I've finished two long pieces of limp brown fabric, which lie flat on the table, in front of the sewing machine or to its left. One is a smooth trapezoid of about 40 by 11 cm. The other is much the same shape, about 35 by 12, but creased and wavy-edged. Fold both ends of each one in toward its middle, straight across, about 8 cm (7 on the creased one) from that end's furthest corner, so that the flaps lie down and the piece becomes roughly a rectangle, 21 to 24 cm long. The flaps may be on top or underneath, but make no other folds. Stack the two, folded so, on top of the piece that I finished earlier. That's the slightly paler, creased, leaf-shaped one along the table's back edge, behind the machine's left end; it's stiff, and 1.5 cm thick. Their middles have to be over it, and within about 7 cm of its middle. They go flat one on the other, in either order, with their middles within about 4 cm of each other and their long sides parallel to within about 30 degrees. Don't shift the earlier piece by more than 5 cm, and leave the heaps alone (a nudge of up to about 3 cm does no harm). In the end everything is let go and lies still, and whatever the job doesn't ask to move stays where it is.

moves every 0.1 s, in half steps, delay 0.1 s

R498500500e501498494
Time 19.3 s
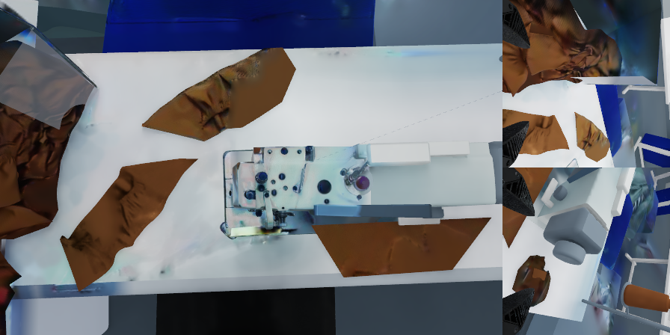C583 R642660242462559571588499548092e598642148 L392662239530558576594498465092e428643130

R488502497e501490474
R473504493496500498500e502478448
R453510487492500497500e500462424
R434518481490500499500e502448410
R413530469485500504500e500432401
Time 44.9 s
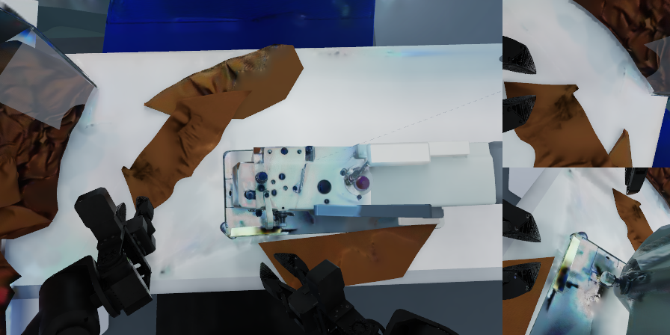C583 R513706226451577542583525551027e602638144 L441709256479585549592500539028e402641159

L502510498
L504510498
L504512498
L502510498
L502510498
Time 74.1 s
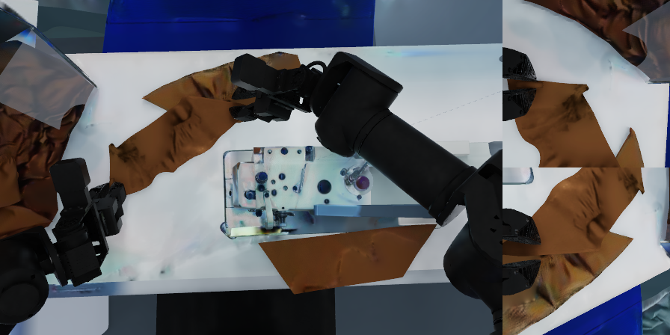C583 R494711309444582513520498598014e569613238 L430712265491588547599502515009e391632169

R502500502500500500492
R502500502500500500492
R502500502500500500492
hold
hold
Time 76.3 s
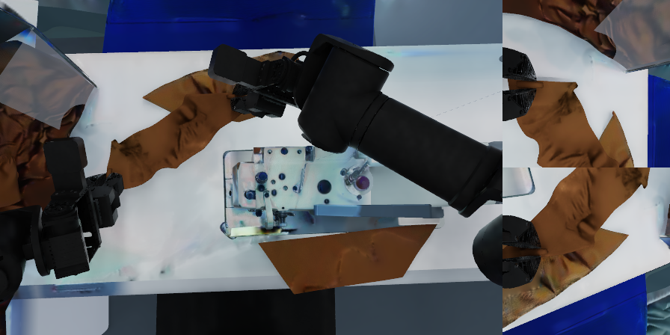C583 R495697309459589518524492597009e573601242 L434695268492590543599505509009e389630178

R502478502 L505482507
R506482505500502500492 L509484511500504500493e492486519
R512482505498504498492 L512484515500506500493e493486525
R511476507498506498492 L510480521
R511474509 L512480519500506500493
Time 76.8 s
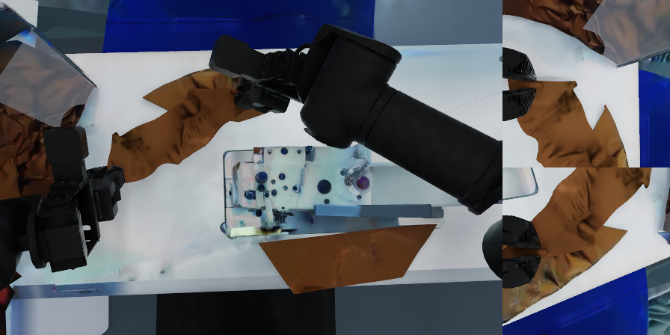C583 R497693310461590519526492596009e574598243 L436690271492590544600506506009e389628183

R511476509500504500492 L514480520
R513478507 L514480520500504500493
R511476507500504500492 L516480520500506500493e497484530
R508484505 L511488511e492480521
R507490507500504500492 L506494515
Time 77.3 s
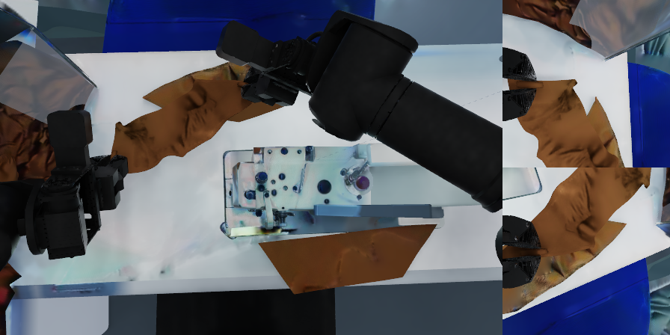C583 R501688312462590520529492595009e576595243 L439685276494590544600506502009e390627189

R513494509 L510498519500504500493
R517492514500504500492 L515494526
R519492514500506500492 L517494528500506500493
R517492512502506500492 L519494528500506500493e505490531
R519490514 L517494526502506498493e503486528
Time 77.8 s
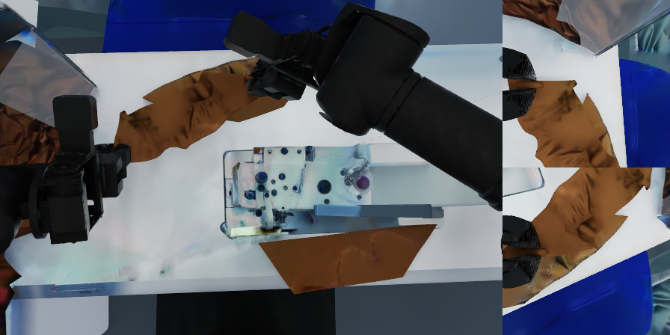C583 R504686315463590521533491594009e576594243 L441684281495589544600506498009e391626195

R517492514500504498492 L513494526
R509494509 L506498517
R509496509500504500492e504506498 L512500519500504500493
R513498509e506508497 L514502522
R517500512500504500492 L515500528502504500493e509492527
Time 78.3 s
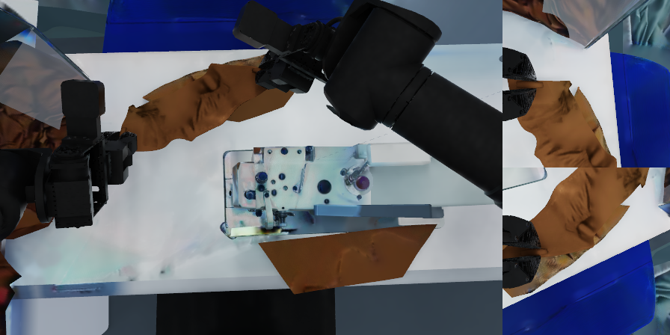C583 R508685318465591523535490593009e577594243 L444683287497589545600506495009e393625200

R519502512502506500492 L517500528502506500493e507490525
R517500514 L513500528
R517500512500504500492 L513500528500504500493
R515500512500504500492 L517500528500506498493
R511500507 L512500519
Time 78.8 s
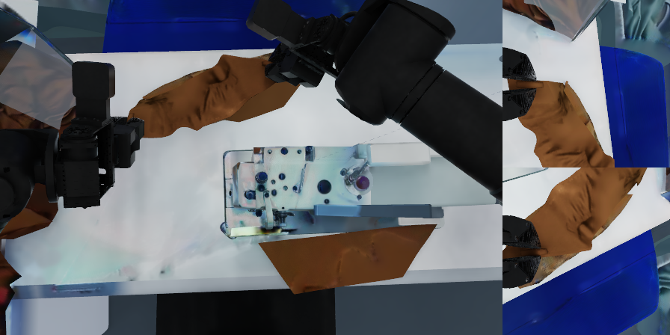C583 R513685322466590526540489591009e579595242 L447683294500589546599505491009e396624206

R511500509502504500492 L510500519
R515500512 L516502522502504500493
R517500514502504500492 L517500526
R517500514500506500492 L517500526502506500493
R517500514 L517500528
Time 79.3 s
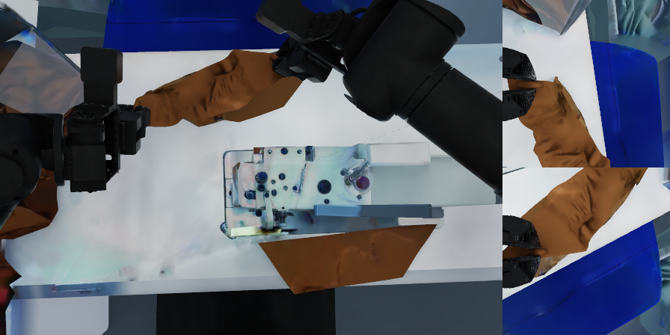C583 R516685324467590528542488590009e579595242 L449683299501588548599505489009e399624210

R517500514502504500492 L515500528500504500493
R515500514502504500492 L517500526500506498493
R511500507 L512500517
R511502507500504500492 L512504517
R513506509502504502492 L516508522500506500493
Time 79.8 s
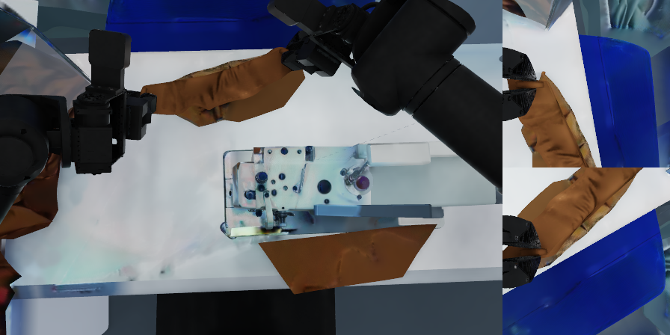C583 R521685328468590530545487588009e580595242 L452683305503588548599505486009e402623215

R519508512502506502492 L520510524502508500493
R523510510 L516508524
R521508510500506502492 L518510522500506500493
R519510510 L520510524500506500493
R519510510500506502492 L516508524500506500493
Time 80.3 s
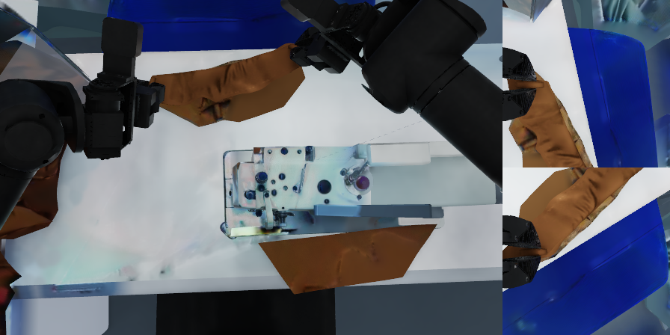C583 R525686331469589532549487586009e581596241 L456685311505587549598505482009e406623218

R514516499 L513516509
R507524491500502504492 L507524495
R503528486499500506492 L505530487498504500493
R504528484499502506492 L505530487
R504528484497502506492 L501528488500504502493
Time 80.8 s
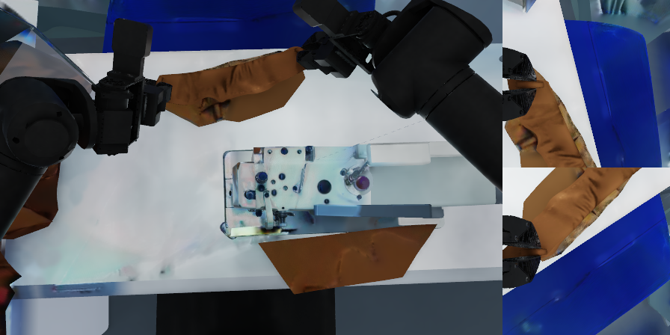C583 R529691330467589533552487585009e583599240 L458690312507587549598504478009e408623219

R501528486497500506492 L503528488
R501526486499500506492 L503528488498504500493
R503518488 L503518492
R503516490500502504492 L497516492
R497514492 L497518490
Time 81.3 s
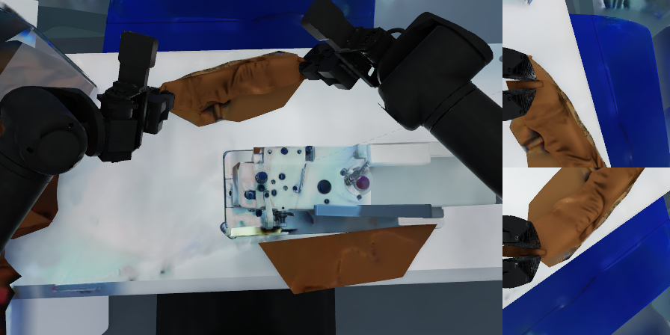C583 R530697328464587533553490584009e586603238 L458695310508587548597504476009e407625218

R501516488500500504492 L499520488502500500493
R499514490499500506492 L501518490
R501514490 L499516490
R499512490 L499514492
R499510494500500504492 L501512492
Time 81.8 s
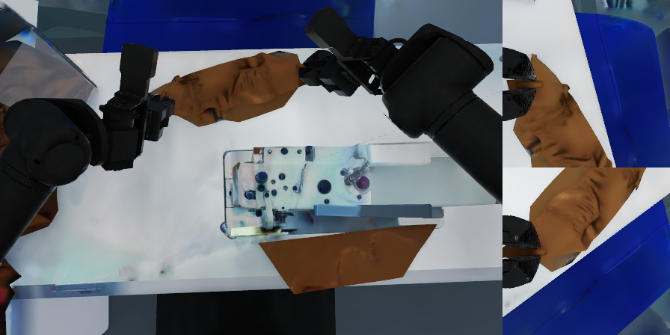C583 R531701326462586533554491584009e588605236 L458699308508587549597504476009e406626215

R497508494 L501512492502502500493
R501510492 L501510494
R501508494500500504492 L499510494
R496506496 L501508494
R499508494 L501508494
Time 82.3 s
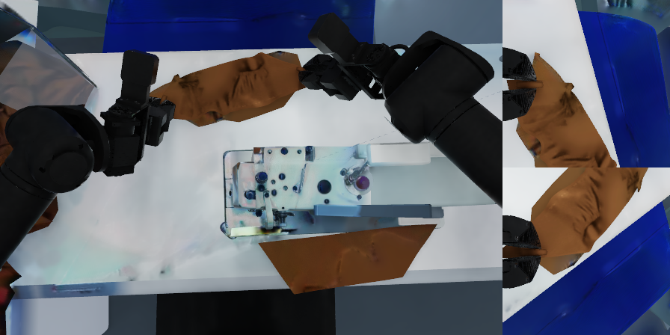C583 R531703325460585533554493584009e589606235 L458701307509586550597504476009e406627214

R499508494 L501508494
R501508494 L501510494
R500508496500500504492 L501510494
R498506496 L501510494
R501508494 L500508496500502498493
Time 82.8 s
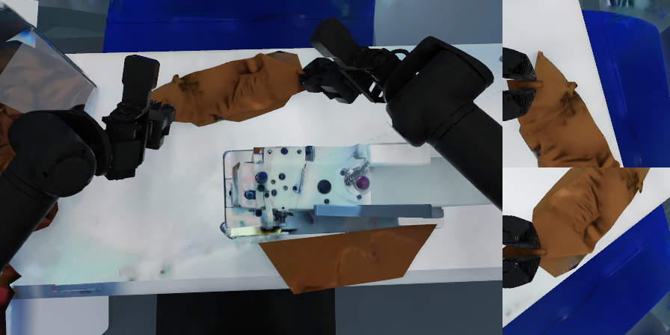C583 R531705324458585533554494584009e589607235 L458703306509586550597504476009e405628213

R501506494 L500508496
R501506494500500502492 L496508496
R498504498 L500506496
L500502496
hold
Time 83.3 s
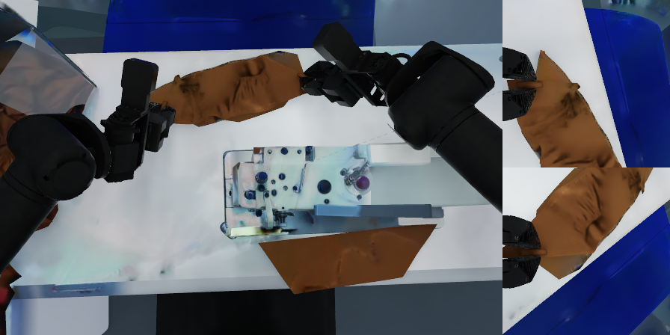C583 R532706323458585533554494584009e590608234 L458705305510586550597503475009e405628212

hold
hold
hold
hold
hold
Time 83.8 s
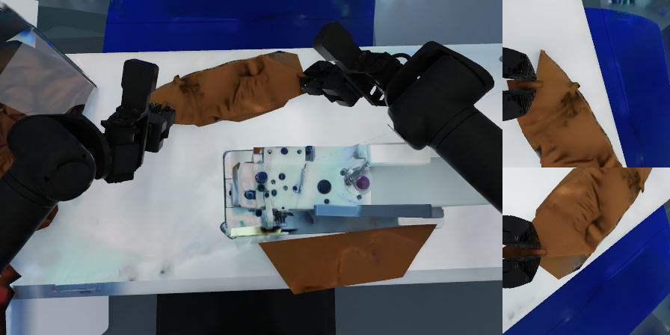C583 R532706323458585533554494584009e590608234 L458705305510586550597503475009e405628212

hold
hold
R496490498497502494492 L506490501496498500493
R492482497494504485492 L510480503492498499493
R486470502494502483492 L513470507490498497493
R485468504494500483492 L513466509488498497493
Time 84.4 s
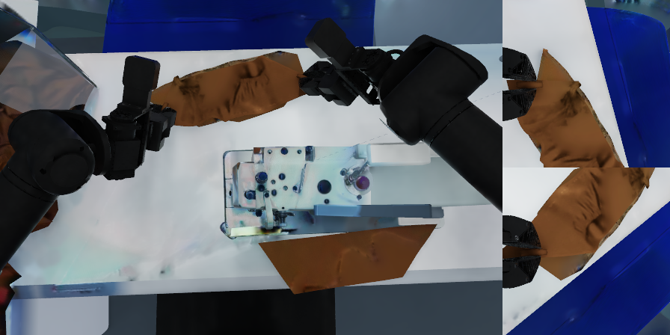C583 R531704322464588530555494583009e587606236 L458703304509588546597502476009e406627214

R488474503494506479492 L517470508486494497493
R484478502494510479492 L523472510484492496493
R478478502494510479492 L525476509484492496493
R487482505498506486492 L517482510490494497493
R485486504497516494492 L519486508488490497493
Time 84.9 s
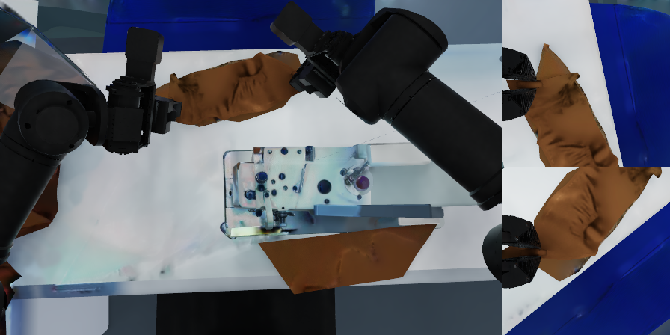C583 R526698322481595526558489581009e574601242 L463696305509593535598497482009e414624222

R492490501492530497492 L524488505482484496493
R484490500494522501492 L525488507487488495493
R488494501493524507492 L517492506492492497493
R498500500491532511492 L514494503492490499493
R494500497490536515492 L518494504492488497493
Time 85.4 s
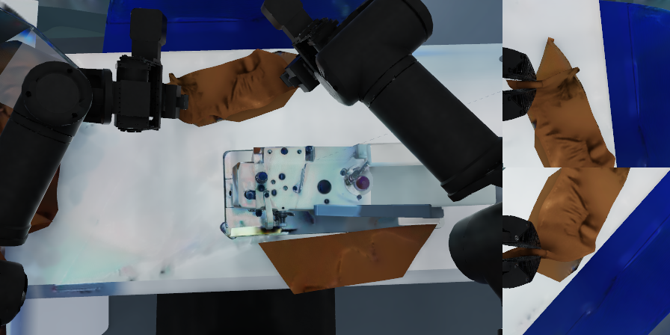C583 R524697322485596525574494567009e566600243 L466695306507596526600495492009e420622227

R492498497490536517492 L518494504494488497493
R496500498490536517492 L514496503494490497493
R496500500490534519492 L514498503494492497493
R496502498488534519492 L512496503496490498493
R498502498488534519492 L514496503498490498493
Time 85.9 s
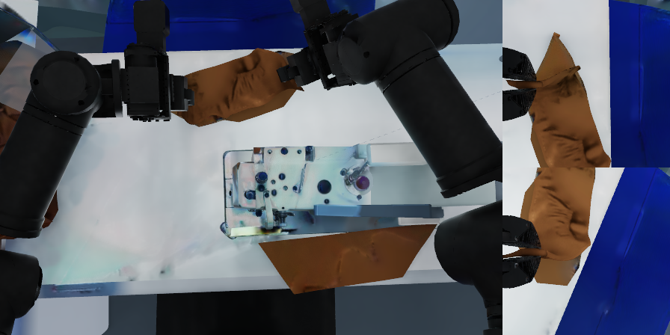C583 R522696322478595522590511542009e564602243 L468695306506598521600494501009e424622229

R496502496488534519492 L514498501498492498493
R498502498488534519492 L514500499496492500493
R500502498486534519492 L512500501496492500493
R498502500486534519492 L514500501498492498493
R496502500486534519492 L512498503500492498493e498494504
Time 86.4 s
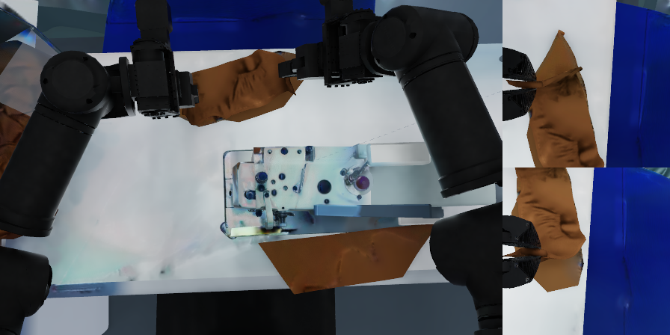C583 R521697322468593520595531508009e564604242 L470695307504598519599494510009e427623230

R496504498486534519492 L512500501498492498493e496492504
R496504498486534519492 L506500501500494502493
R496504498486532519492 L506500503500492502493
R498504498486534519492 L510502501500492500493
R496504498484534516492 L514502499498490500493
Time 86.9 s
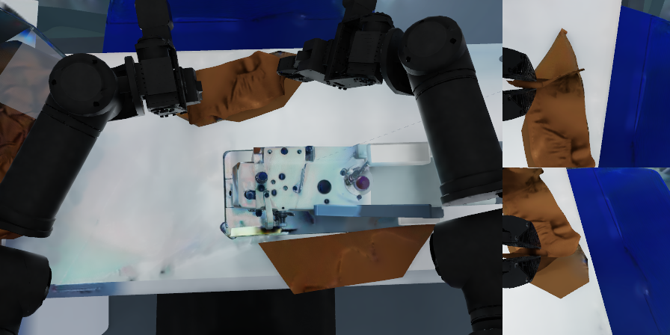C583 R520697322460590520588543479009e566608240 L471695307502598519598494517009e427622230

R496508496484534514492e527544477 L516504500500488500493
R492506497485534512492 L520504500502488500493e500498500
R493514491486526501492 L518508500502486502493e498500500
R489514491487522495492 L514508501504486504493
R482504496489518493492 L514508501504486504493
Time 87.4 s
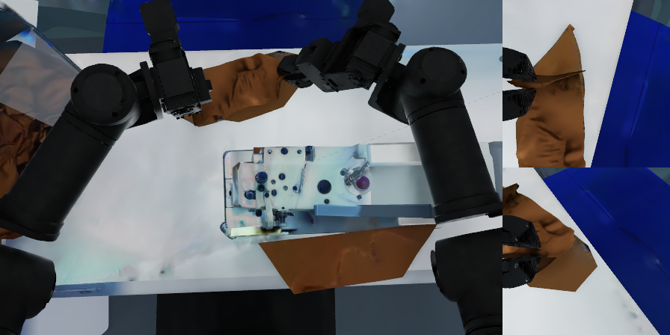C583 R519699321460590520574544449009e570619235 L474696307499598520596495529009e428624229

R486502497494510497492 L516506498502494500493
R490502497499504494492 L514506499504496500493
R496508498499506490492 L510506501504494502493e494498501
R492508499499506488492 L514508499504494502493e496496502
R490508495499504488492e500500500 L508506501504496502493
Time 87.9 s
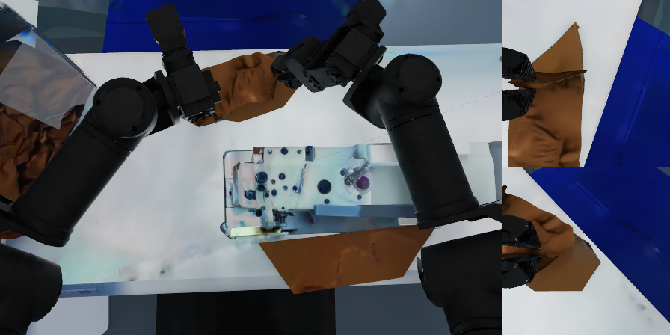C583 R517700321469593520572536440009e567622233 L477698308495597523593496537009e429625228

R494508495499502490492e504498502 L506506501504496502493
R501512494499502488492 L506508501504494500493
R502508498499504490492 L506508499
R500510496501502490492 L508508497502496500493e496494504
R501512494501500488492 L506510499504496502493e496492504
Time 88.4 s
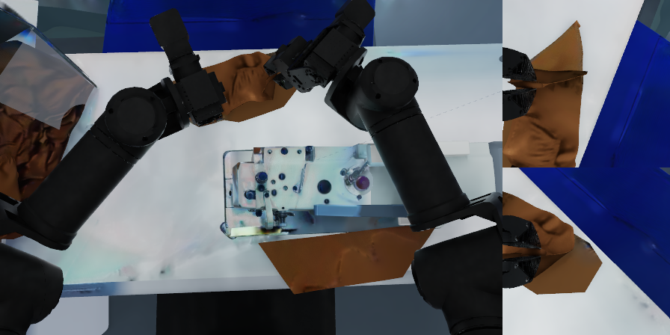C583 R515701321476595521572532438009e566623233 L478699308493596525591496542009e429626228

R501514492501502488492 L504510498
R494508495501502488492 L504510498504498502493
R492506497503500490492e500494504 L502510498504496502493
R492506497503500490492e501492506 L506512497502496502493
R502506500503500486492 L508508499502496502493
